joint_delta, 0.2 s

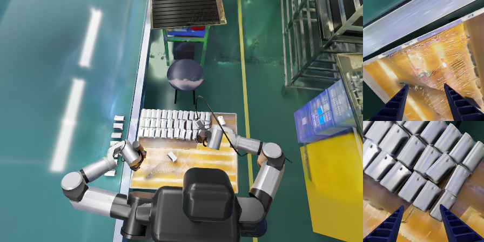R joints -74 -46 74 -102 -59 64 -45, 424 -57 84, 34 22 -92, 54 -84 0, 62. L joints -25 88 -39 -128 74 70 -26, 237 306 84, 0 0 -100, 91 -41 0, 62. Camera 68 48 1319, 34 2 -94, 4 -100 -1

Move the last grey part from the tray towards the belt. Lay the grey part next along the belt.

R502490497512491493485501 L475468492495487532488501
